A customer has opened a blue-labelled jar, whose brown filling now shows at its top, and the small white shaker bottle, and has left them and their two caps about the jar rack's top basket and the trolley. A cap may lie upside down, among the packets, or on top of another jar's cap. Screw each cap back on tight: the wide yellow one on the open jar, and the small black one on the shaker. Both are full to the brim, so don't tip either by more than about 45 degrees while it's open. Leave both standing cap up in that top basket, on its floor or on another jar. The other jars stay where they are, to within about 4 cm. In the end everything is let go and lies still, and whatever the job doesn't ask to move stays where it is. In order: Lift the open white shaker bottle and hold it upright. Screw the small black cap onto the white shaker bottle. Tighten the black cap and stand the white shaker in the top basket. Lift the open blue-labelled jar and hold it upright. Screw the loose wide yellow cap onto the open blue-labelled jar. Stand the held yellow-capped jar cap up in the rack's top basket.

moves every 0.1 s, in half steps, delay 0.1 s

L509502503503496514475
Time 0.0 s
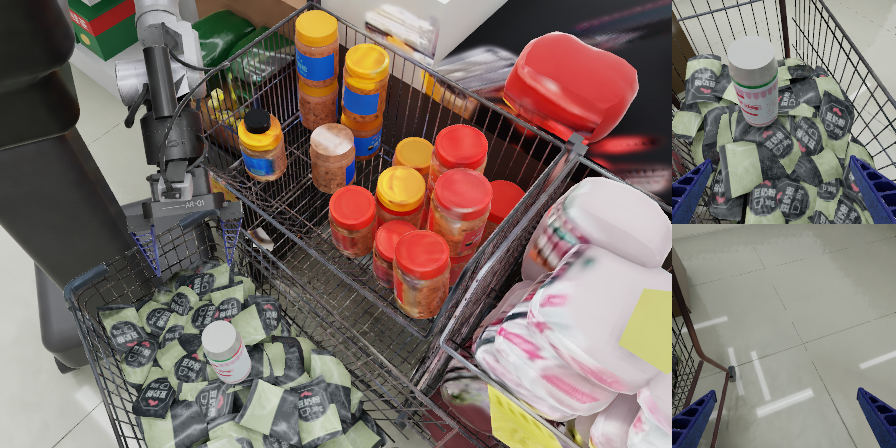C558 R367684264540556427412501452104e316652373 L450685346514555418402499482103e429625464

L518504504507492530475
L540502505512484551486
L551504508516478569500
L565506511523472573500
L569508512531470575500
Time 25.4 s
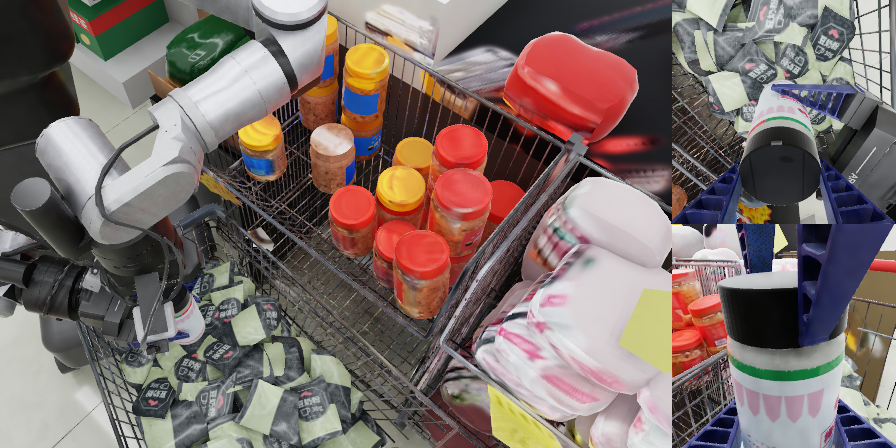C558 R450692330598505483483501402055e324650351 L445676331500600499400500493054e489595374

L501502504501552499500
L501502504501512499500
hold
hold
hold
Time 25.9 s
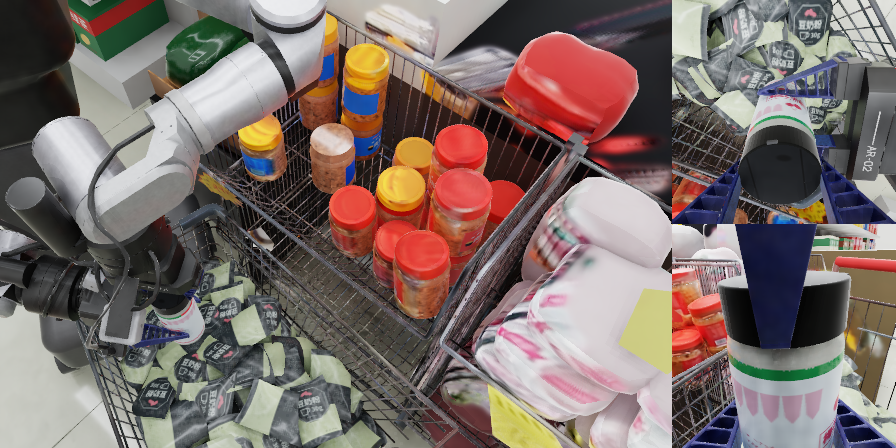C558 R450692330598505483483501402054e323650351 L445676331500600500401500516055e489595374

R501500499501500499540 L500500503500500500490
R501500499501500499540
R476502505500500503533
R448506511500500503513 L501498496
R410506515 L514496505500498500490
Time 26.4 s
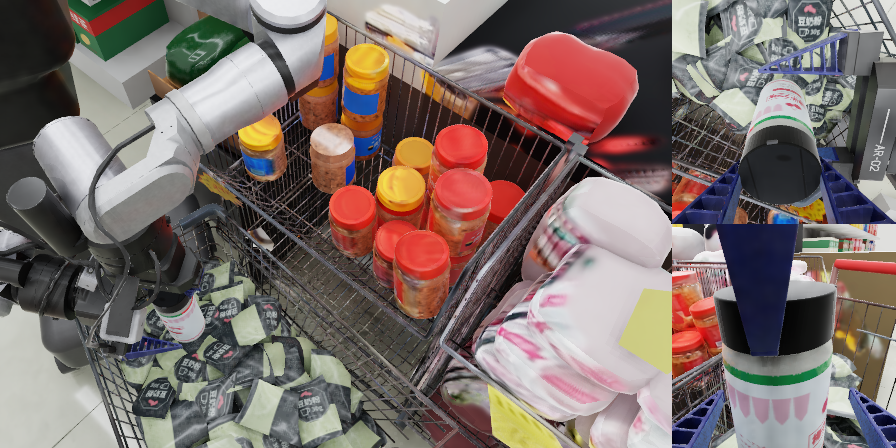C558 R445691330598504482482501402093e318649352 L445676332500600500401500516054e490594376

R390502521 L524494515501496501490
R404506524 L539496552500496503490
R431502519 L548496583500496503490
R466500512 L556498611
R487504507 L558496618500498503490
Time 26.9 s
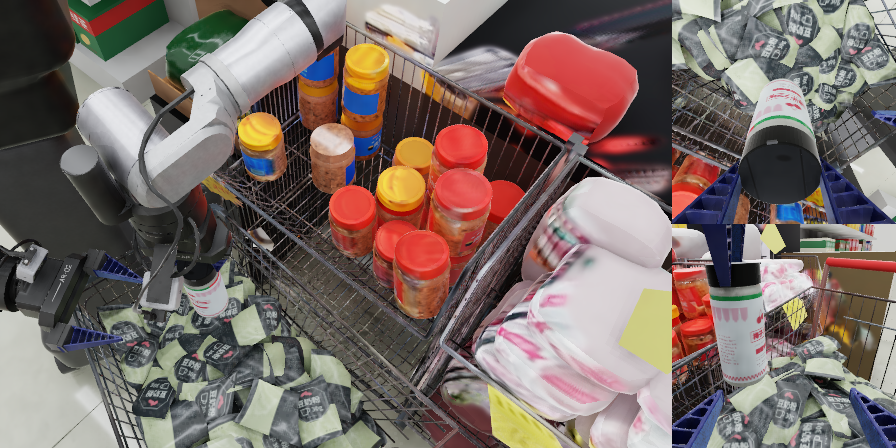C558 R425691333598504482482501402093e302646354 L456675348499600501401499513054e495586392

R500502506 L561498624501496501490
R499504504 L559500625
R499504504 L559510625501496501490
R499504504 L561516627503494503490
R499504504 L559532625503494500490
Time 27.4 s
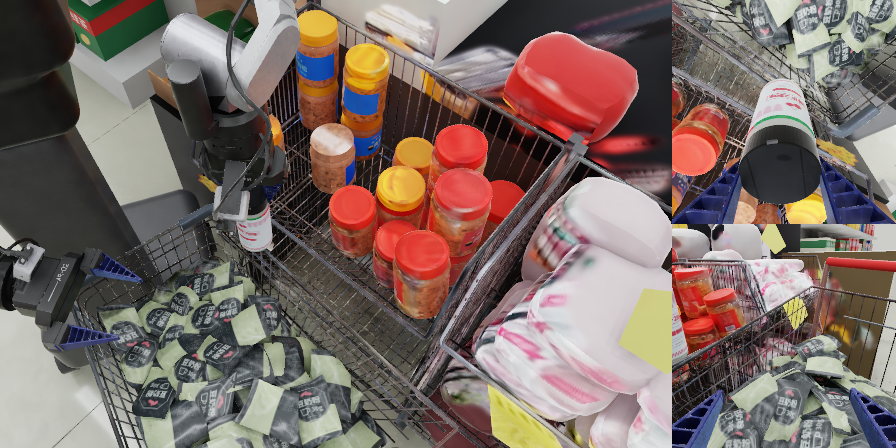C558 R425691334598504482482501402093e302646354 L473676378497600501401497510054e496567419

L559544622501494499490
L552564615503492500490
L555580607503490497490
L546592596501492499490
L542596589501492499490
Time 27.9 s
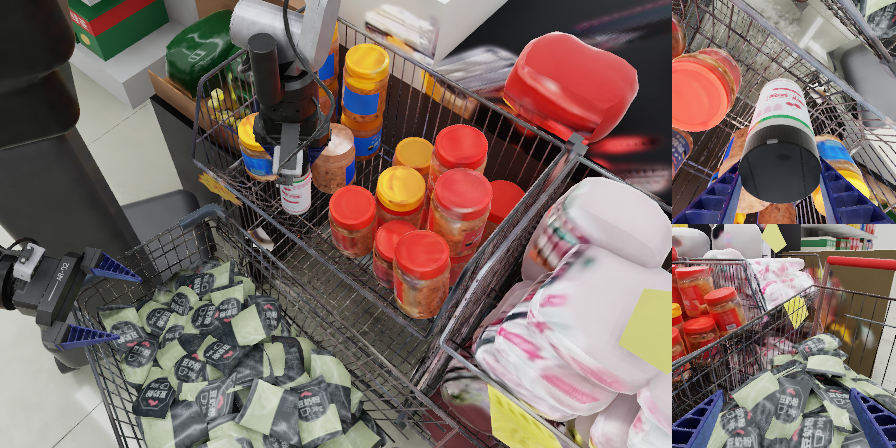C558 R425691334598504482482501402093e301646354 L486691402499600500400499505054e492561426

L526586556500492497490
L510576530500494497490
L499554507
L500536506
L503516503
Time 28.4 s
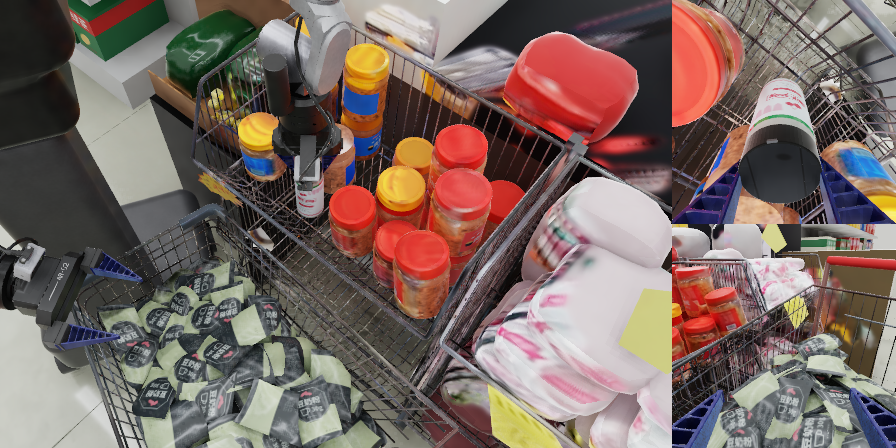C558 R425691334598504482482501402093e302646354 L491711412501600499400501501054e497574424

L500506503
hold
hold
hold
hold
L499500501500500500521
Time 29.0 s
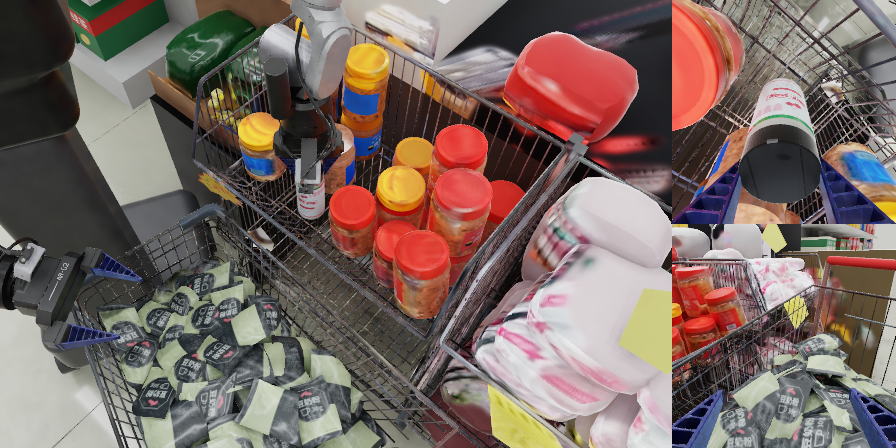C558 R425691334598504482482501402093e302646354 L491711412501600499400501501054e497576424

L500500500500500500521
L500480500501498501515
L500462500
L507452507507496499500
L512452520511494497500
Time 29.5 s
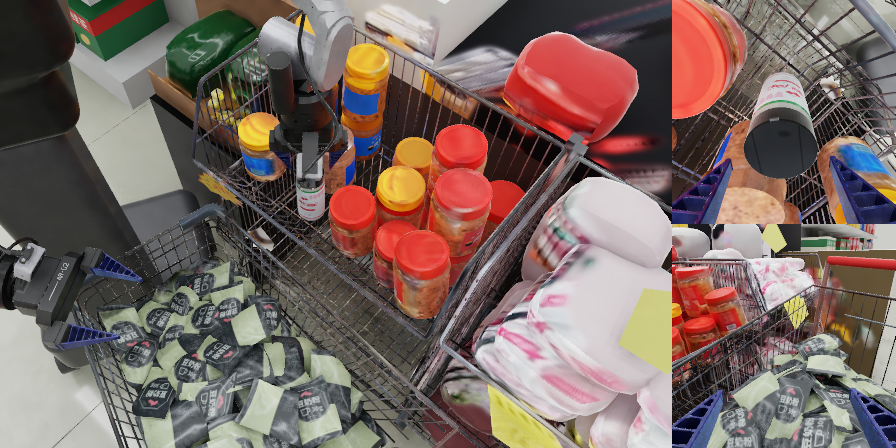C558 R425691334598504482482501402093e302646354 L491705414500600503400500498074e496571425

L532460548516490496529
L546468576520488494529
L545478589516486496517
L531486589507484499500
L516500561501486501500
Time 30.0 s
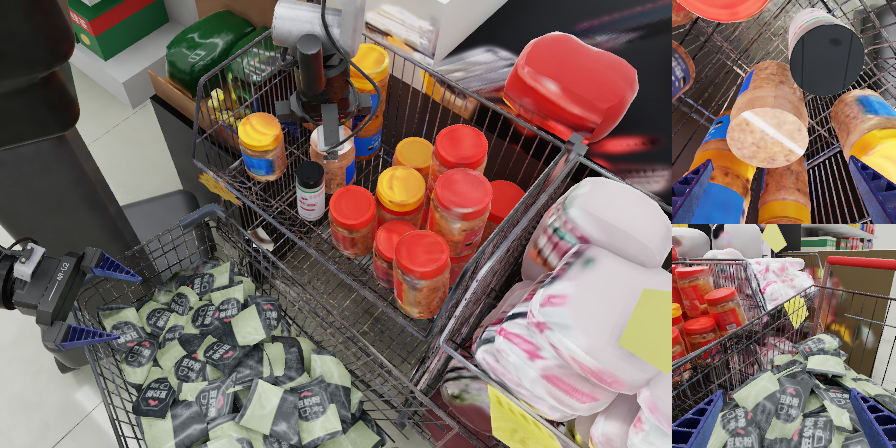C558 R425691334598504482482501402093e302646354 L499698429502599514401503489102e493564426

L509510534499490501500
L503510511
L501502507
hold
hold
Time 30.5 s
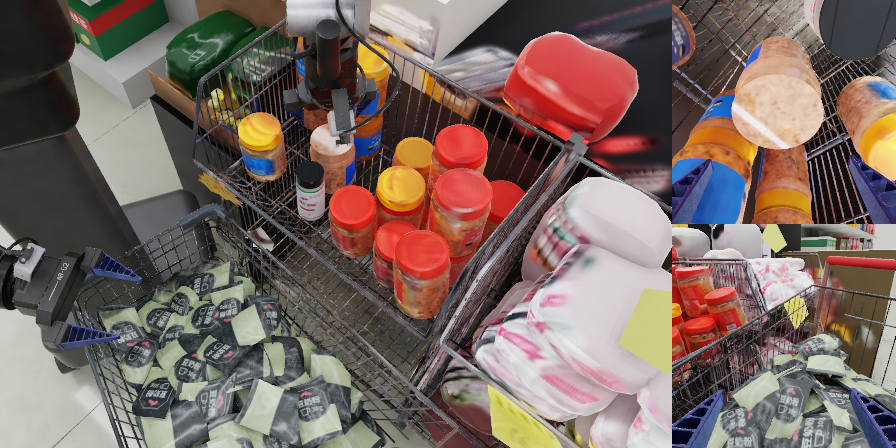C558 R425691334598504482482501402093e302646354 L500699435500599513401503483102e494567426

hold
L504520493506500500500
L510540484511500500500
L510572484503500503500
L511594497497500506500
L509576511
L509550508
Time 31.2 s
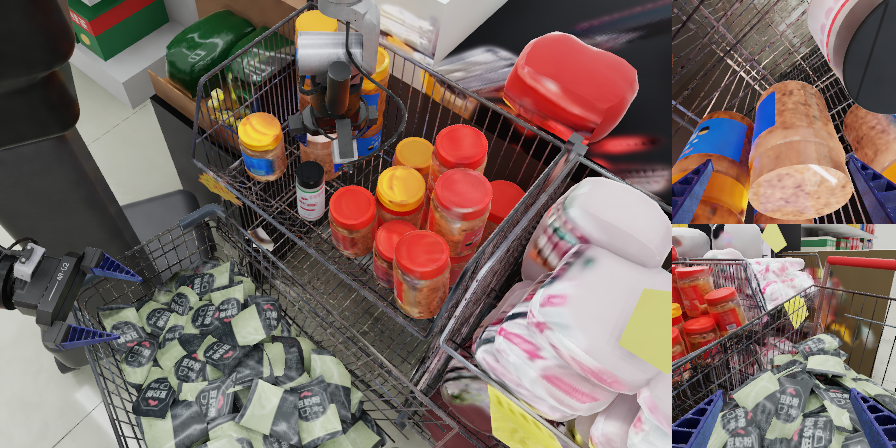C558 R425691334598504482482501402093e302646354 L502716434497599517401500483102e497579424

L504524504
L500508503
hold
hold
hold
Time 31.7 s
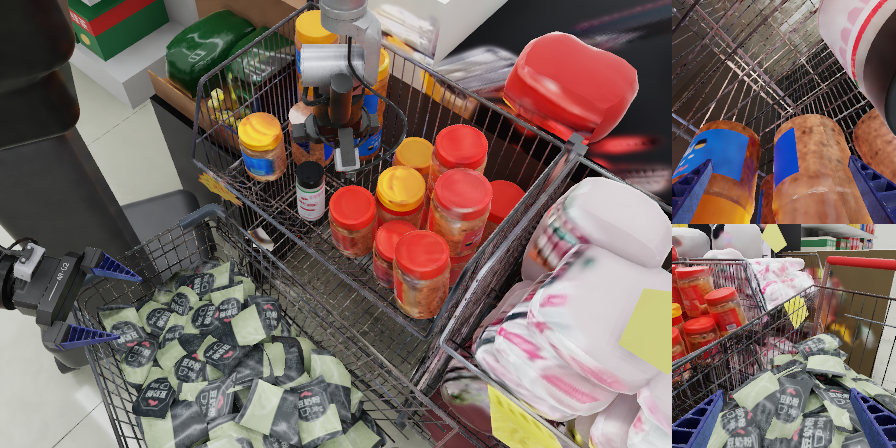C558 R425691334598504482482501402093e302646354 L502719434498599517401500483102e497582423

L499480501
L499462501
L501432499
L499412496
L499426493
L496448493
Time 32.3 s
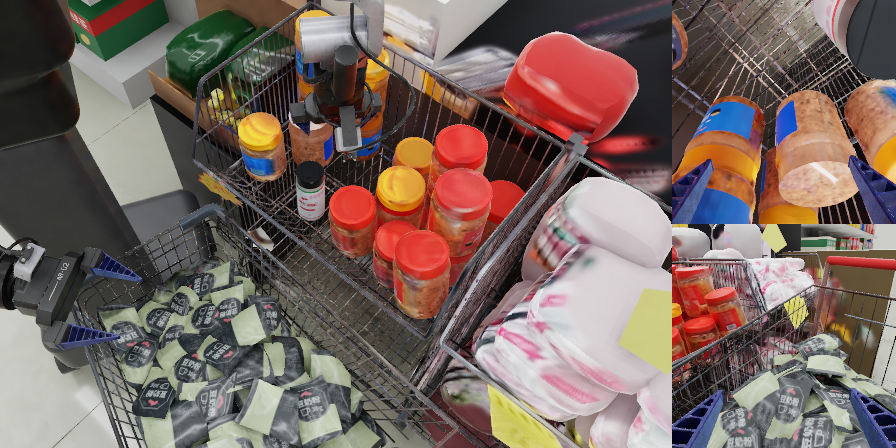C558 R425691334598504482482501402093e302646354 L503703435498598517401501483102e496571425

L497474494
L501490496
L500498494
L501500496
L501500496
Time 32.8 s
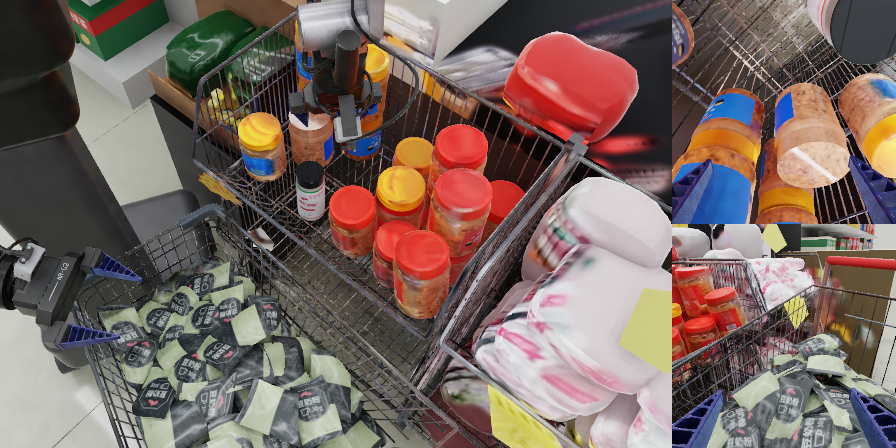C558 R425691334598504482482501402093e302646354 L502700435497598517401500483102e494566426

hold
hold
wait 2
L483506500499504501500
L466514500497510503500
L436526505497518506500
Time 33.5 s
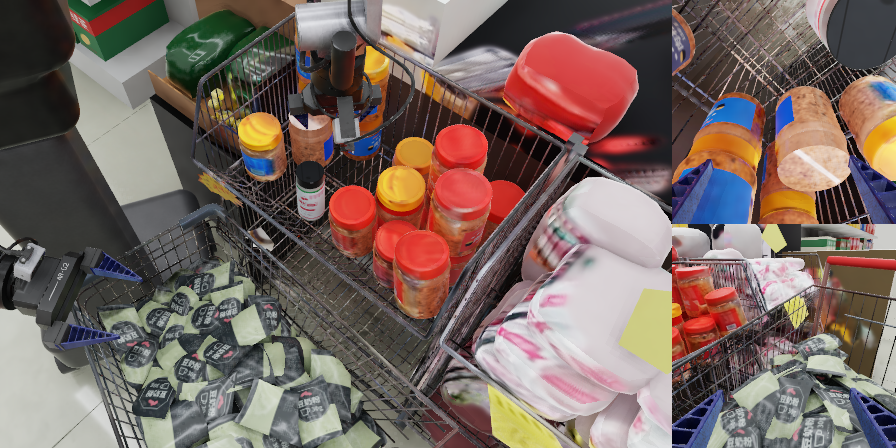C558 R425691334598504482482501402093e302646354 L500701434498599516401500487102e494567426

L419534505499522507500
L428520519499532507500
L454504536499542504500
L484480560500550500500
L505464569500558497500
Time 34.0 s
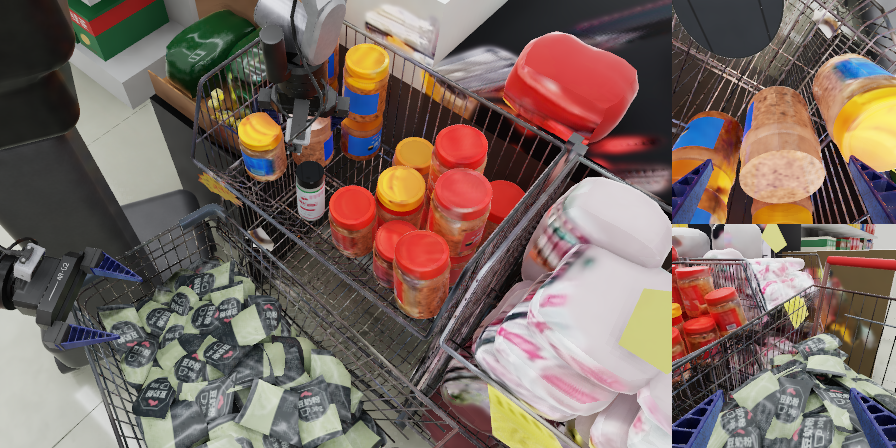C558 R425691334598504482482501402093e302646354 L488704439501599513403498522102e495569427

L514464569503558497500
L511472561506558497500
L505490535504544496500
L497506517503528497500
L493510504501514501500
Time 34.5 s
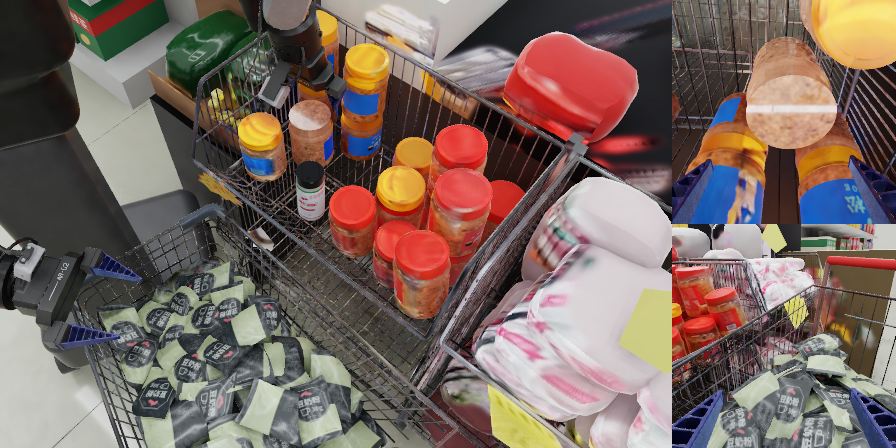C558 R425691334598504482482501402093e302646354 L491700449511599512422501563102e493565429

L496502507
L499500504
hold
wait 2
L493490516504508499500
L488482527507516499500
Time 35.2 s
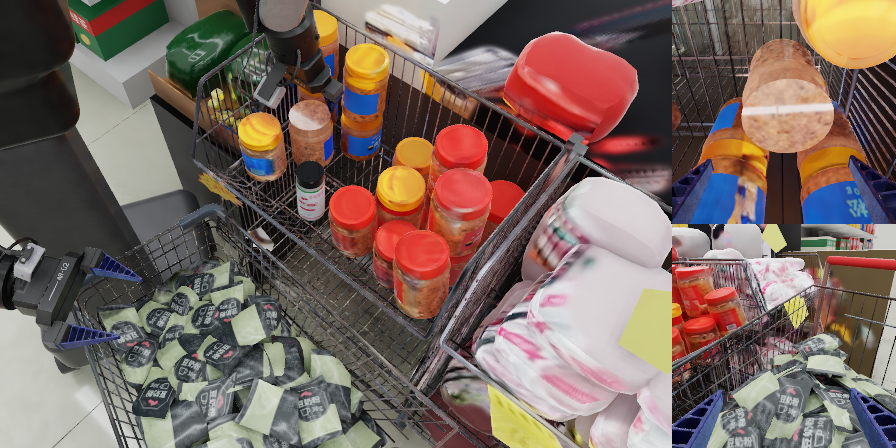C558 R425691334598504482482501402093e302646354 L491700450512598513425500566102e494569429

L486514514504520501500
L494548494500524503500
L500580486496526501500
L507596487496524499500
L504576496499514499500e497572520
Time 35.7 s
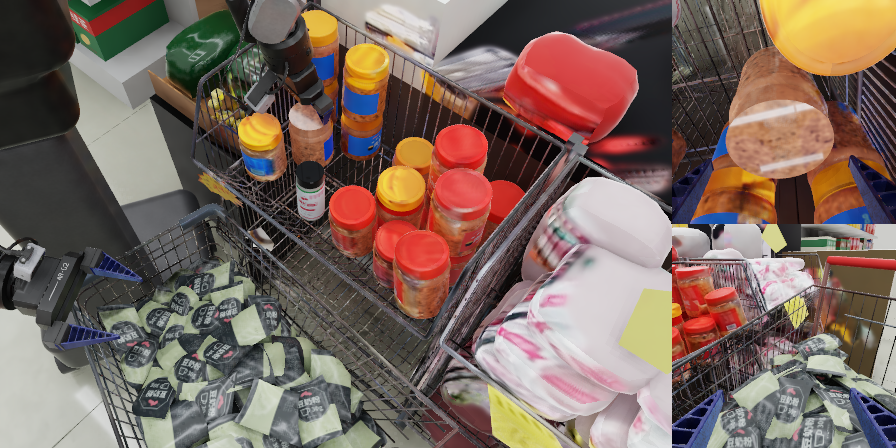C558 R425691334598504482482501402093e302646354 L488713450513599510441499580102e495579429

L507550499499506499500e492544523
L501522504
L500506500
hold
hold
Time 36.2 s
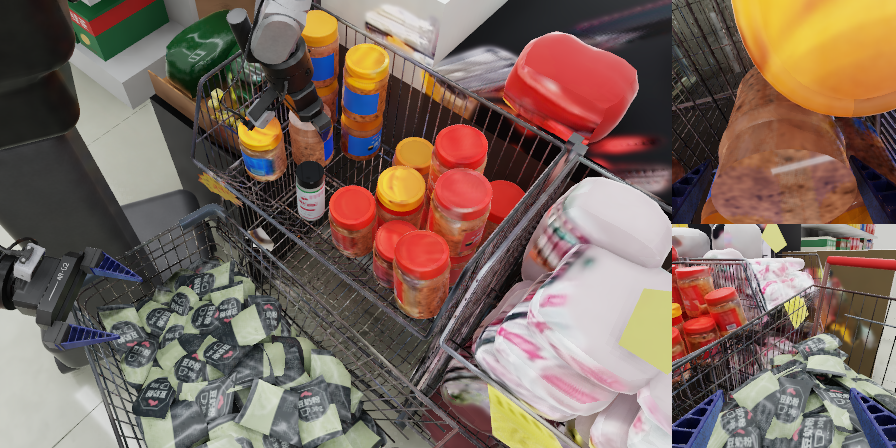C558 R425691334598504482482501402093e302646354 L489719450514599509443500582102e495588432

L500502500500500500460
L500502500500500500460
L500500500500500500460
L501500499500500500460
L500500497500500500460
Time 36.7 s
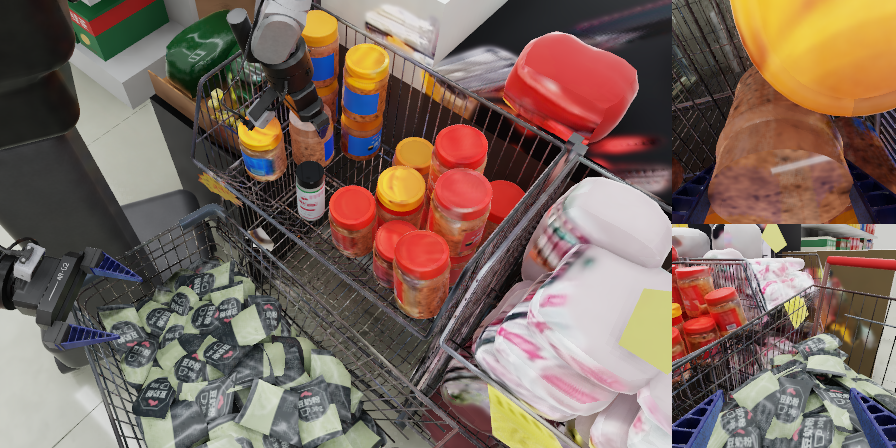C558 R425691334598504482482501402093e302646354 L489719450514599510443500582087e495588432

L500500497500500500460
L501500499
hold
R514494508500500500511 L500480500501494499490
R528488517499502499511 L500460500503488497490
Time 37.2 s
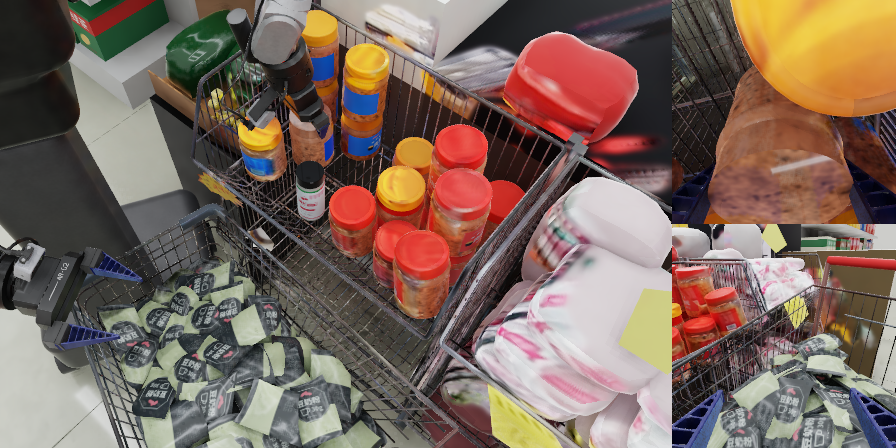C558 R426692335598505483482501402098e303647356 L489718450514598510441500581087e495584431

R553474529500502497506 L504436490506474494490
R567472537 L507420479507462493490
R558472532 L514410455506462491490
R541480521 L516406443506466491490
R520490508 L519404435504468490490
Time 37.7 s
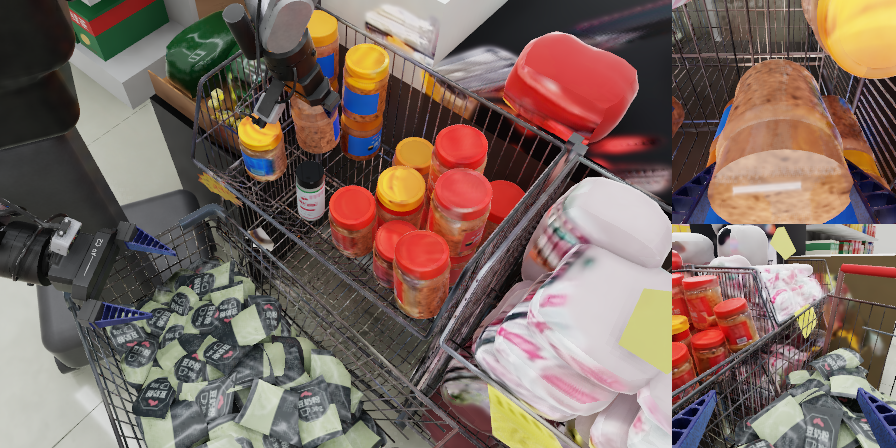C558 R439686343598504482482501402103e309650362 L493698444516596522420500559087e493567428

R506494503 L519404435503468489490
L513412423501466490490
L508420418498464490490
L497436405496462490490
L489446403496458493490e493480485
